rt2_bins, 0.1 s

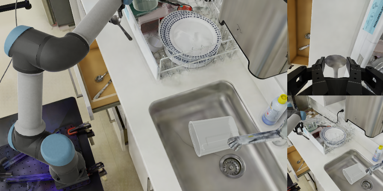R 400 528 182, 8 -21 -97, 98 20 4, 43. Camera 132 -587 1419, 17 47 -86, 94 -34 0

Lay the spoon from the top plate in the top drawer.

0 124 130 127 128 129 129 247
